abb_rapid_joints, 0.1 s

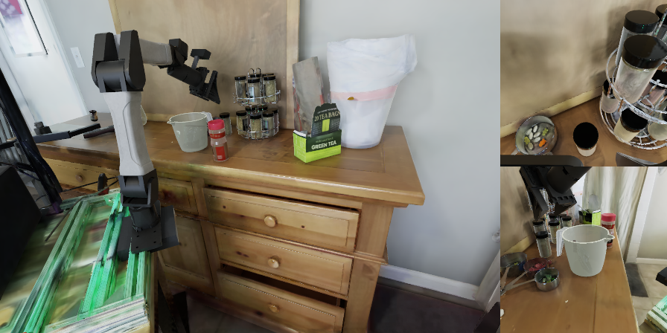R joints 62 101 92 -30 32 26, 289 383 156, 78 33 -53, 37 -93 -4, 73. Camera 119 -593 355, 26 85 -46, 94 -33 -8
MoveAbsJ [62.0,100.9,92.4,-30.4,32.1,25.6], vmax, fine, tool0;
g_MoveTo 73.2;

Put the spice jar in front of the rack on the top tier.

MoveAbsJ [62.4,104.3,91.7,-31.3,33.6,27.1], vmax, fine, tool0;
g_MoveTo 74.0;
